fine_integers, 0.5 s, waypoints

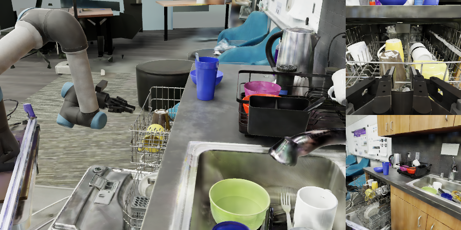R 474 382 583, 88 -39 -26, -41 -91 0, 26. Camera 260 -987 1146, 26 88 -40, 96 -29 0
47443,38203,58292,22600,-4810,17324,2563

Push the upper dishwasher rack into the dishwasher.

51182,36647,57978,22622,-4826,17347,2562
